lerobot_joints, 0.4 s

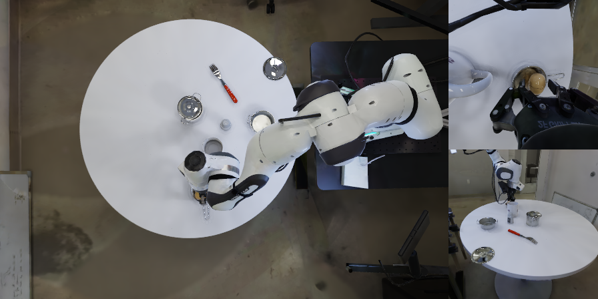R joints 18 51 3 -94 29 146 -5, 630 289 39, -3 33 -94, 0 94 34, 62. Camera 548 218 1430, 0 -7 -100, -100 2 0
{"j1.pos": 17.8, "j2.pos": 51.3, "j3.pos": 3.2, "j4.pos": -93.5, "j5.pos": 29.2, "j6.pos": 146.1, "j7.pos": -4.7, "grip.pos": 71}

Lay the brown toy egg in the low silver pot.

{"j1.pos": 17.5, "j2.pos": 52.5, "j3.pos": 3.9, "j4.pos": -92.9, "j5.pos": 29.6, "j6.pos": 148.2, "j7.pos": -6.1, "grip.pos": 70}
